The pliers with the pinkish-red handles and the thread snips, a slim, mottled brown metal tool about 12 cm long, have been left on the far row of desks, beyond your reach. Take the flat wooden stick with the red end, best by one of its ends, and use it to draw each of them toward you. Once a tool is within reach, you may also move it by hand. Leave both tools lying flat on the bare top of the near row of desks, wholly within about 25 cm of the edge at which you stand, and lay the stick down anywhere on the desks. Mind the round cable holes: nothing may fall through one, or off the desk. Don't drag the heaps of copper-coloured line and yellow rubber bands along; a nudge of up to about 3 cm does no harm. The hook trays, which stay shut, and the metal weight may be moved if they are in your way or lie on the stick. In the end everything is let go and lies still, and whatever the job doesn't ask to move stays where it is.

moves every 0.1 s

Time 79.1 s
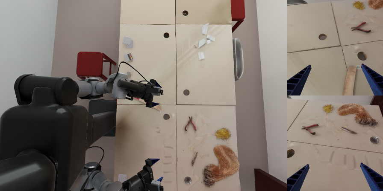C585 R529672156580559513516500401104e424666147 L530674265579560487484500401104e422667277

L498503502e496500503
L492512506503502501500e486499510
L481525512505505502500e472496520
L470535515506507503500e457492528
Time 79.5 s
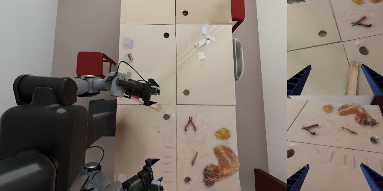C585 R529672156580559513516500401104e424666147 L525681268578561486479504402104e414666283

L459543517507507505500e448485532
L449547514506509507500e443477534
L439547511504510508500e442468533
L433545510502509509500e443460530
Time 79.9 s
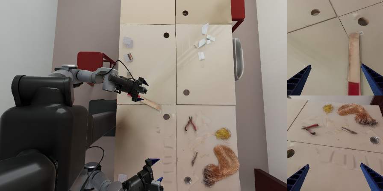C585 R529672156580559513516500401104e424666147 L504699273570569480466508406104e392656296

L430539506500508510500e450456526
L432532504499507510500e459455522
L440524502499505509500e468459517
L453516500499503507500e478467512
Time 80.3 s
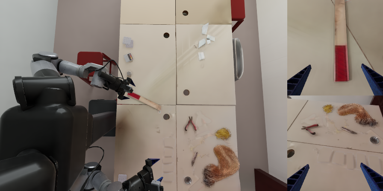C585 R529672156580559513516500401104e424666147 L478711275559576474457502410104e377639304

L471508499498502505500e488479507
L488503499e495492503
L498500501
hold
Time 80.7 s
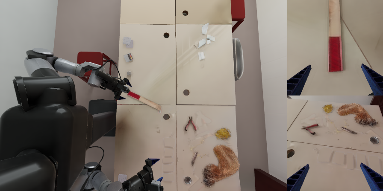C585 R529672156580559513516500401104e424666147 L473712274556578472456499410104e374635306

hold
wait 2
L500515501501501499460
L501530500501501499460
L499527499499500501472
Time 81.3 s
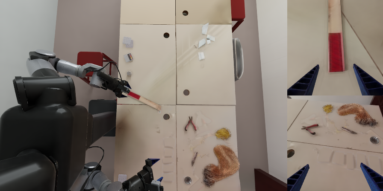C585 R529672156580559513516500401104e424666147 L473719275556578472455500411068e375637305

L500520499499500501487
L501522499500500500494
L500519498500500500495
L500513499
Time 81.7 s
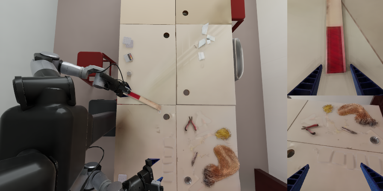C585 R529672156580559513516500401104e424666147 L473727275556578472455500411058e377640304

L501507499
L501504498
L501501498499500500463
L501500499500500500463
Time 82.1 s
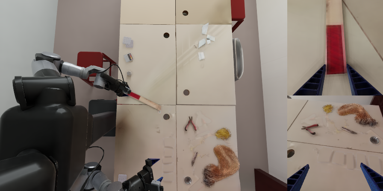C585 R529672156580559513516500401104e424666147 L473728275556578472455500411044e378641304

L500500499500500500477
L500500499500500500480
L500500499499499500480
L500500499500499500480
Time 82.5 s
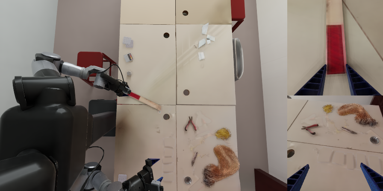C585 R529672156580559513516500401104e424666147 L473728275556578472455500411041e377641304

L500493500
L500485500
L501471501
L501462501
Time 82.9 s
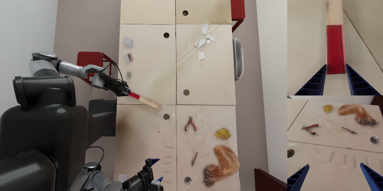C585 R529672156580559513516500401104e424666147 L473720274556578472456500410041e376638304

L501464500
L500470500
L500483500
L501494501
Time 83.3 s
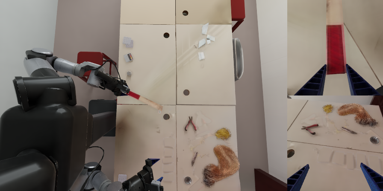C585 R529672156580559513516500401104e424666147 L473710274556578472455500410041e374635306

hold
hold
L511505498
L522510496
L531510493
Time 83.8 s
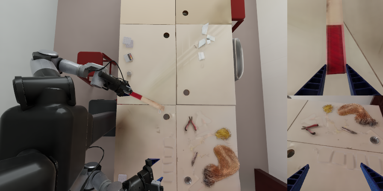C585 R529672156580559513516500401104e424666147 L479713273556578472455500410041e379640306

L534510493
L534509493
L534505492499499499490
L535501492
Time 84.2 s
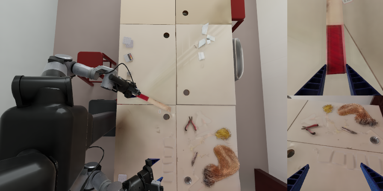C585 R529672156580559513516500401104e424666147 L493716271556578472456500410041e392650305

L535499492
L536499493
L536500492500499500490
L536500492
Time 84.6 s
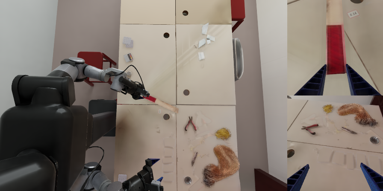C585 R529672156580559513516500401104e424666147 L507716268557578473457500410041e406656303

L535500491
L536499492
L535499492500499500490
L535500492
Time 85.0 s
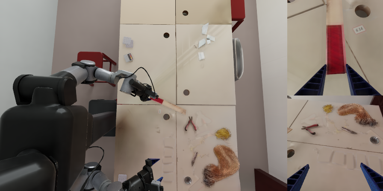C585 R529672156580559513516500401104e424666147 L521716265557578473458500409041e420659300

L536500492
L535500492
L535500492500499500490
L535500491
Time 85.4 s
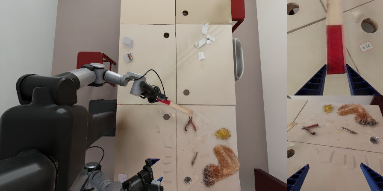C585 R529672156580559513516500401104e424666147 L535716262557578474459500409041e434660296

L535499492
L535499492
L535500492500499500490
L532500492
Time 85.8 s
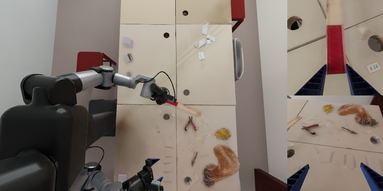C585 R529672156580559513516500401104e424666147 L550716259557578475460500409041e447657291

L520500494
L516500495
L517501495
L517499495
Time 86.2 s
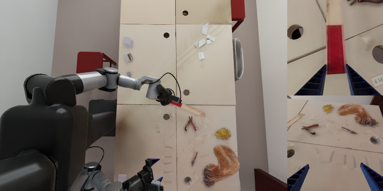C585 R529672156580559513516500401104e424666147 L557716258557578475460500408041e454654288

L513500496
L510500496
L508500496
L507499497500499500490
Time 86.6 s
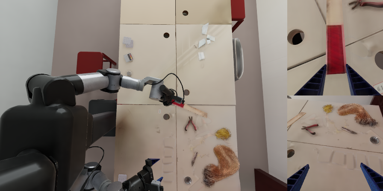C585 R529672156580559513516500401104e424666147 L561716257557578475460500408041e458652286

L507500497
L507500497
L506500497
L505499497
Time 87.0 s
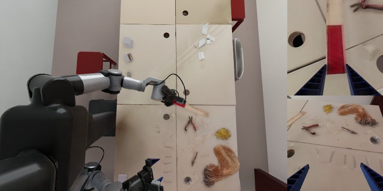C585 R529672156580559513516500401104e424666147 L563716257557578476461500408041e460651284

L503499497
L501500498
L500500498
L500500498
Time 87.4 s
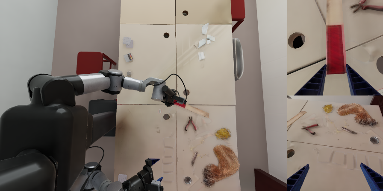C585 R529672156580559513516500401104e424666147 L564716256557578476461500408041e461651284

hold
hold
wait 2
L499511495
L498521490501500502490
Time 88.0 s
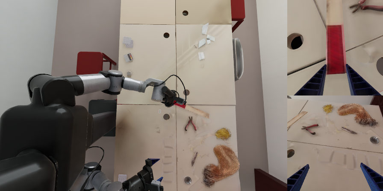C585 R529672156580559513516500401104e424666147 L564719255557578475461500408041e461651282

L496528489501500503490
L498526491501500502490
L496517490501502502490
L496505486500504501490
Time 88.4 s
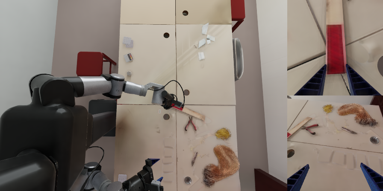C585 R529672156580559513516500401104e424666147 L562727250555580475459500409041e463651277

L497500483500505500490
L497501482500506500490
L497500478500509500490
L497500477500510501490e508493498
